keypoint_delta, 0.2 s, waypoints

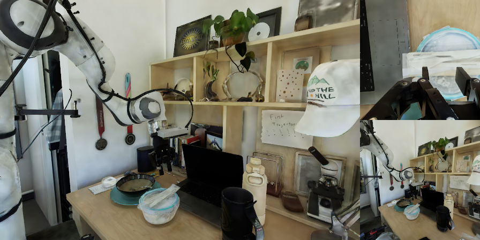R -61 311 724, 19 97 -16, -70 1 -71, 43. Camera 504, 0 12 99, 100 0 0

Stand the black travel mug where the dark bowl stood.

R529487471492502503495503512
